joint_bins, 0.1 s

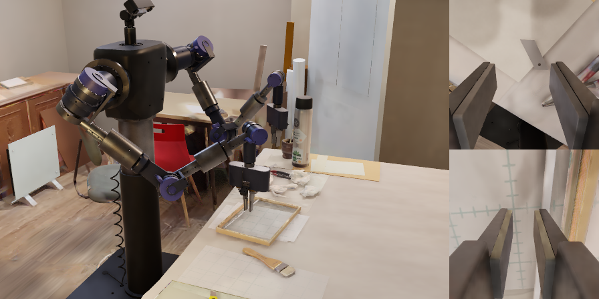R joints 140 -96 -109 -68 14 115 137, 448 -66 31, 0 -1 -100, -99 15 0, 13. L joints 52 95 -102 -107 13 142 -38, 414 460 115, 0 -2 -100, 64 -77 2, 35. Camera 943 -1674 876, -32 88 -34, 94 34 0

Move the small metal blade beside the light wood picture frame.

128 128 128 128 128 127 128 35 129 131 127 129 131 125 122 89
